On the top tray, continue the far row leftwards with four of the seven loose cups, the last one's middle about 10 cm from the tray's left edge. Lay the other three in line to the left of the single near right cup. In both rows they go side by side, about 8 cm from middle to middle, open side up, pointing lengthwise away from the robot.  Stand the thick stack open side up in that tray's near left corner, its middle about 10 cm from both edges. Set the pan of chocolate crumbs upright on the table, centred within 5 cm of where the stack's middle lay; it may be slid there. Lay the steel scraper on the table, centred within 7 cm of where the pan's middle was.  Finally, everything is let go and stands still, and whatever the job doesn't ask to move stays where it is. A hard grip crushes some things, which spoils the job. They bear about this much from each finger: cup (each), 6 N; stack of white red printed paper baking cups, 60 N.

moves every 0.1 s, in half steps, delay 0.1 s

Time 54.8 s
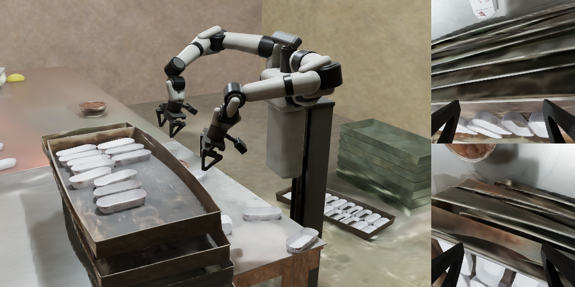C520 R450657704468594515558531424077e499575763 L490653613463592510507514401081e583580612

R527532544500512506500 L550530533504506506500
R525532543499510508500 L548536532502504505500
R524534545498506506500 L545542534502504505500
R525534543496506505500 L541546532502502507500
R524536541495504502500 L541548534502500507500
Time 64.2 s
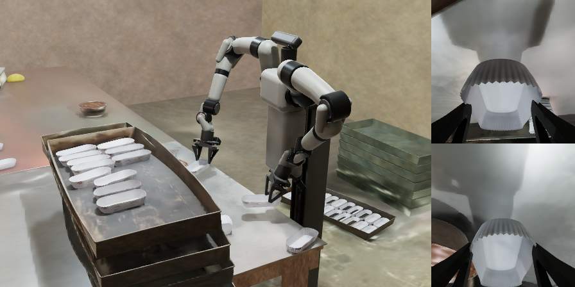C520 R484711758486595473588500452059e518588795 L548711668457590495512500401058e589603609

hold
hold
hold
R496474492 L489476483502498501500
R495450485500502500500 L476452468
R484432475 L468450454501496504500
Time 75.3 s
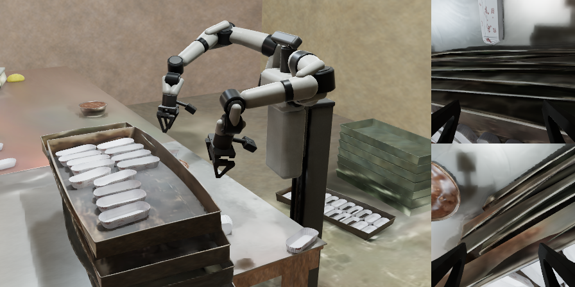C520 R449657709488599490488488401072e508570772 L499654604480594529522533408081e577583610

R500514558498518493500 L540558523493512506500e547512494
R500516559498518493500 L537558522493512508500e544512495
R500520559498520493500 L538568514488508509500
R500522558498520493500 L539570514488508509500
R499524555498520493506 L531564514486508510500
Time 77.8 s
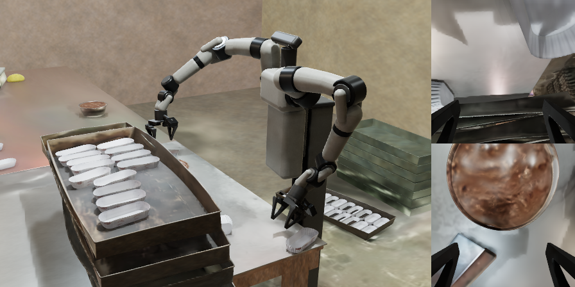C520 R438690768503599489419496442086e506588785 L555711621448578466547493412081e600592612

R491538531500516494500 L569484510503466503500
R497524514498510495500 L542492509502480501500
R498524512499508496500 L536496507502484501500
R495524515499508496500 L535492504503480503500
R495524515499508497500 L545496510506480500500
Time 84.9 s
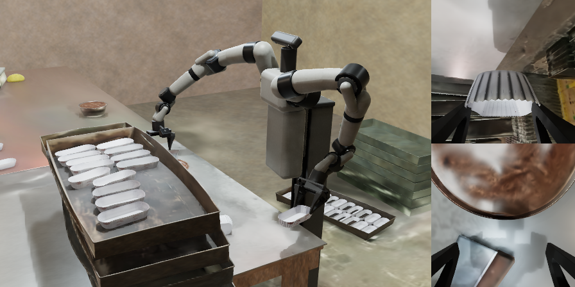C520 R434706779506599488410500456086e499601782 L571696618454574452573502432059e602583617

L460442447490504509500
L460446451493506508500
L460446453493506508500
L460448453493504508500
L459450455493504508500
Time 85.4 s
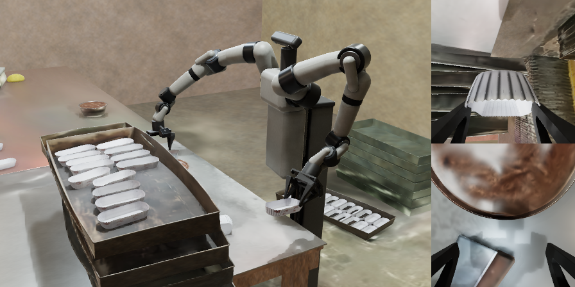C520 R434706779506599488410500456086e499601782 L559683606445567450568502427059e605570627

L458452457495506509500e527478536
L459452460495506507500e534484536
L454448456495506509500
L456450456495506509500
L456454463497506508500
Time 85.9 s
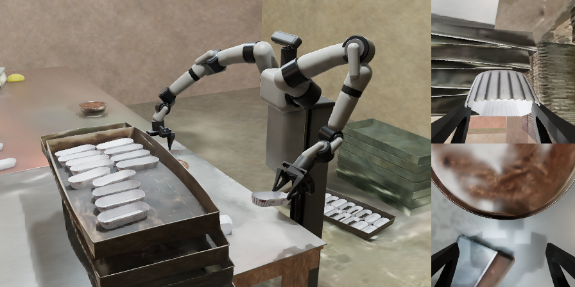C520 R434706779506599488410500456086e499601782 L548671595437561451563503422059e610565634

L455456465500506506500e524500515
L453454466501506504500e527504514
L452452463501506504500
L449452464501508504500
L454462468501508503500
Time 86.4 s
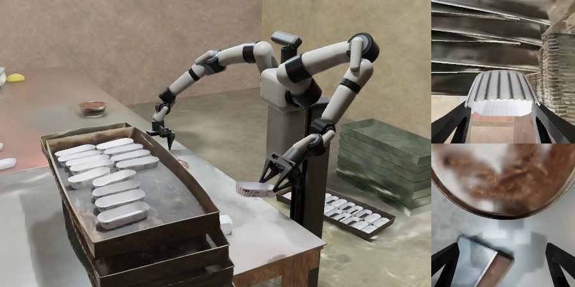C520 R434706779506599488410500456086e499601782 L536660586432558456557505418059e614564636

L453464470504506501500
L451464471504506501500e508518484
L448464473504508501500e508520479
L442462472506508502500
L438462473506508500500
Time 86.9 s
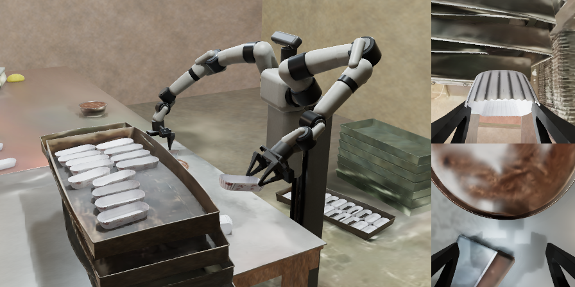C520 R434706779506599488410500456086e499601782 L524650578429559462552507415059e614567632

L443470475507506498500
L442476477508506496500
L438478477506504496500
L437482479506504496500
L438492477507502494500
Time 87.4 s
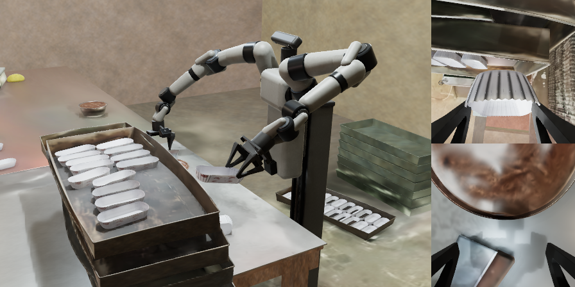C520 R434706779506599488410500456086e499601782 L508641571428562469547509412059e608570624

L437496475507500492500
L436506477507500492500
L435510479505500491500
L435518479504498489500
L433522480503498491500
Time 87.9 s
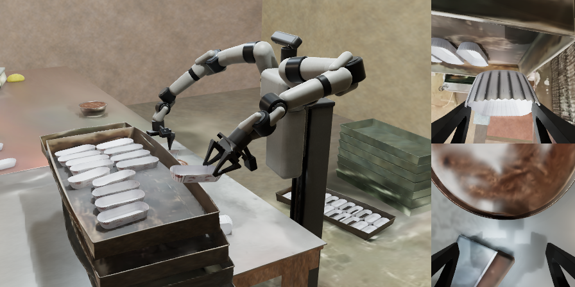C520 R434706779506599488410500456086e499601782 L492638563432567471546509412059e597578613

L434528482503496491500
L437534481502496490500
L435534480500496489500
L435536480502494490500
L435542485502496490500
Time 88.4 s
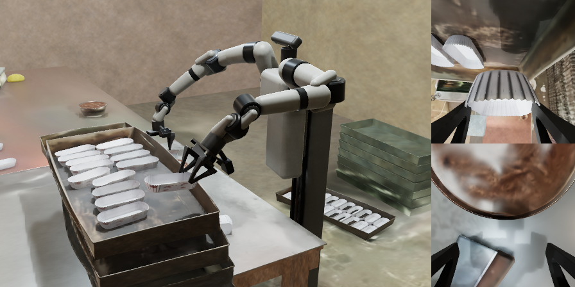C520 R434706779506599488410500456086e499601782 L476641557438572470550507414059e581591605

L435544485499496491500
L437546486499496491500
L436546487498496493500
L438544490498496495500
L436544494499498496500
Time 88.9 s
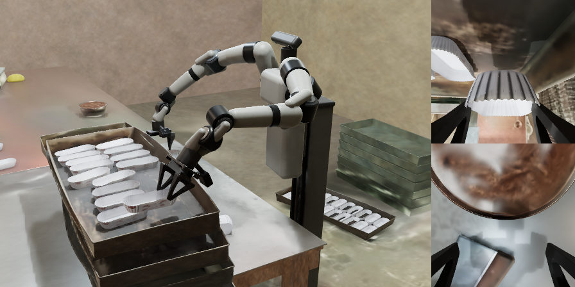C520 R434706779506599488410500456086e499601782 L462651551445576465555501416059e562603605

L459528502
L469530508
L477534500
L481538493498498499500
L484536503
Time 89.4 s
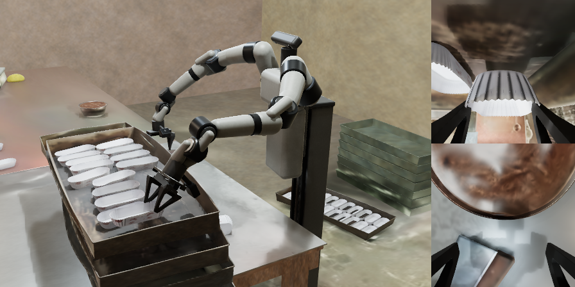C520 R434706779506599488410500456086e499601782 L454660549447577465555499417059e549608609

L490530505
L498528499
L503532497
L503524499
L500520500
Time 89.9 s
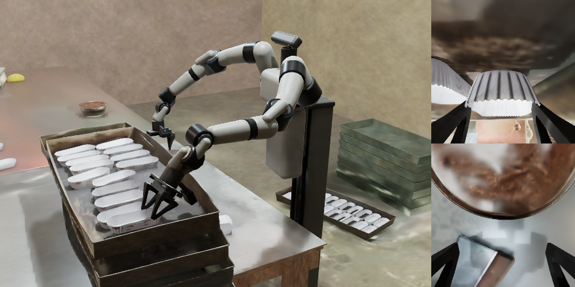C520 R434706779506599488410500456086e499601782 L452665549447577464555499417059e546611611

L500520500e494498504
L500524500e492498505
L501520503
L495504502
L497504501
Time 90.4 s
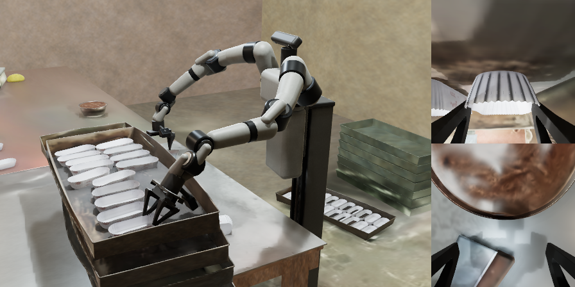C520 R434706779506599488410500456086e499601782 L453669549448577464556499417059e545611611

L497504501
L497504503
L497504503
L497502501
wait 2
L497502501500500500509
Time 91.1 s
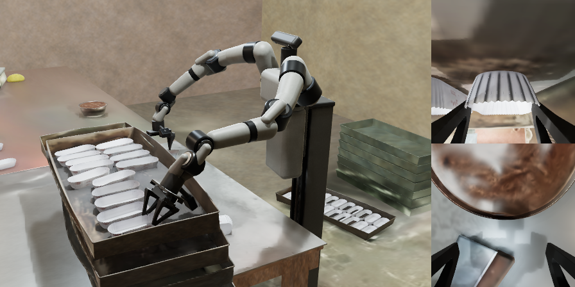C520 R434706779506599488410500456086e499601782 L452669549447577464555499417059e545611611

L499502502500500500509
L499500502500500500506
hold
hold
hold
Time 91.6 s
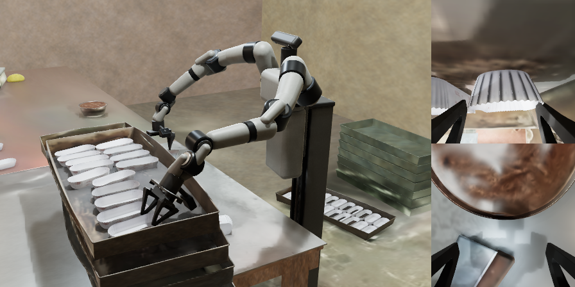C520 R434706779506599488410500456086e499601782 L452669550447577464555500417067e545611611

L509478503501502498500
L513456511501502496500
L526442522500504489500
L532428535499508485500
L533436544500510483500
L534450542501510481500
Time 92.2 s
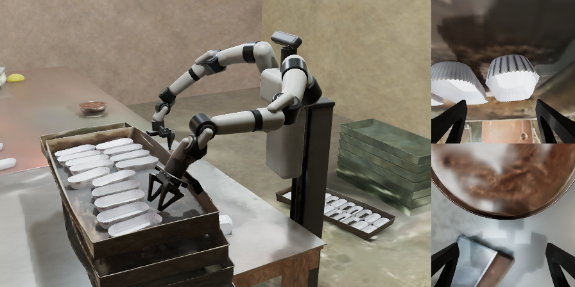C520 R434706779506599488410500456086e499601782 L457659557452582469551497414067e552604609

L536464547499510478500
L534468553499510478500
L531468556501512481500
L531470554501512481500
L533476555499512478500
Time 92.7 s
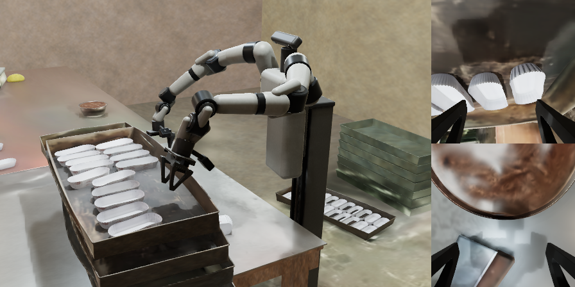C520 R434706779506599488410500456086e499601782 L465652571465590475541491409067e556595609

L533478557497512478500
L529480560497510480500
L529480560496510482500
L529482560496510482500
L529484560496510482500
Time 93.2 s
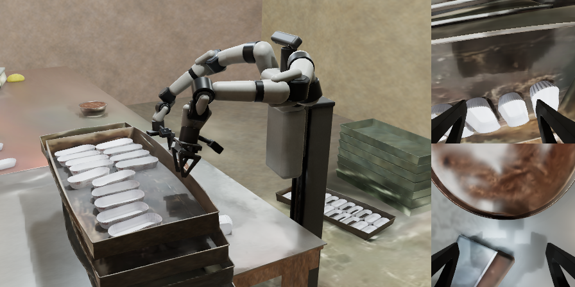C520 R434706779506599488410500456086e499601782 L474650586480595477530484406067e558588611

L527488561494510483495
L522492568491512484495
L518496566490510486495e497456531
L517500564490508488500e495458532
L513502562486506491500
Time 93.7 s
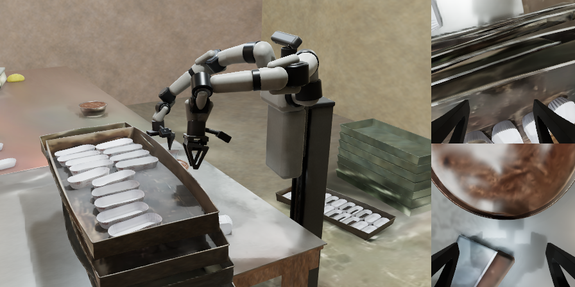C520 R434706779506599488410500456086e499601782 L483651602496596474520475405062e558579616

L513508564486506493500
L514518561486504493500
L513524558484504492500
L512530555483504494494
L511534557484504496494
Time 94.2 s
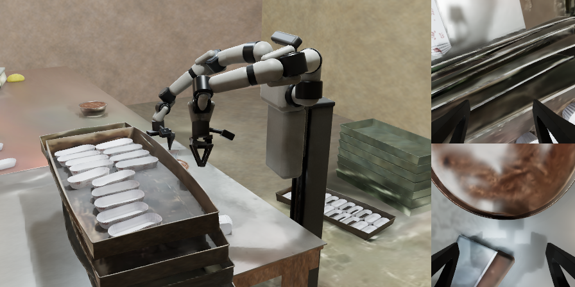C520 R434706779506599488410500456086e499601782 L487657617502593462515462409060e556574622

L511540551484502498495
L510542548484500498500
L508546548484500498500
L508548548484500498500
L509552546485500499500
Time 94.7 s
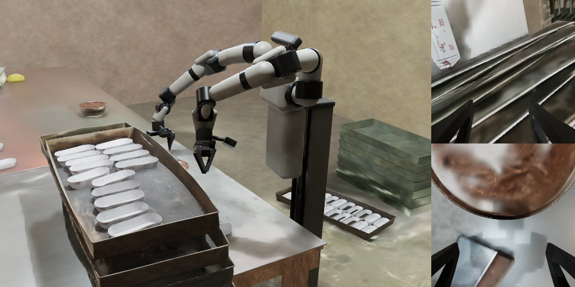C520 R434706779506599488410500456086e499601782 L490668628504586449515449415054e551575625

L513560545487500500500
L513562541485500499494
L509562539485502501494
L506562536485502501500
L508564537487500502500
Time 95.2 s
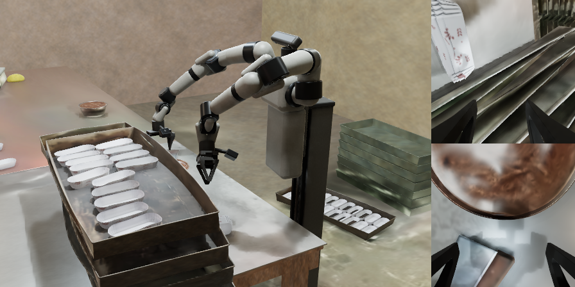C520 R434706779506599488410500456086e499601782 L492682638504579439517440422047e542581628

L507566532487500502500
L507566528487502502500e450538537
L502540513491502501500e464514536
L497532514495502502500
L491536512494498504500
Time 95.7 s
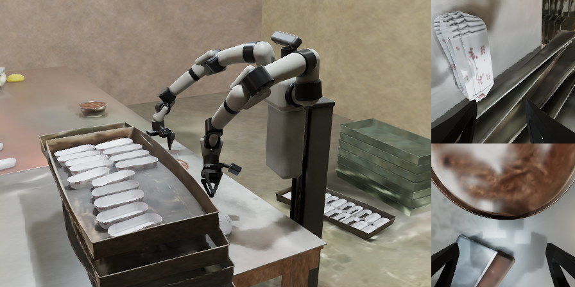C520 R434706779506599488410500456086e499601782 L495696644504573432517432429047e532590633

L501542509493498502500
L504530506e478514524
L497520501e483504524
L490516498497502503500
L492516497
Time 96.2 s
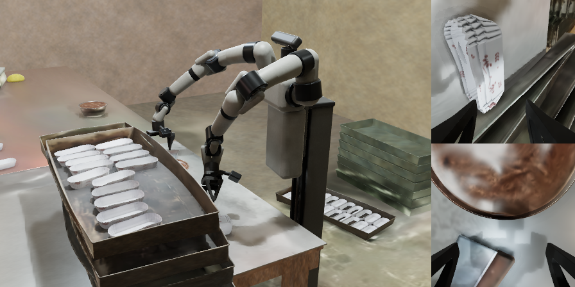C520 R434706779506599488410500456086e499601782 L495703645504570429519430431047e527595637

L499520497
L499520497
L494516498499500502500
L494516498
L496516499
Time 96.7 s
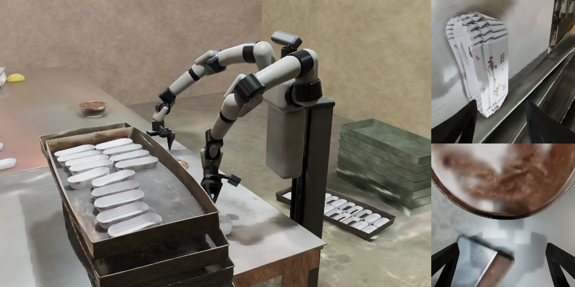C520 R434706779506599488410500456086e499601782 L495707644504570428520429432047e526597638

L496512501
L495506502
L494502500
L494502500
L494502500
L496502501
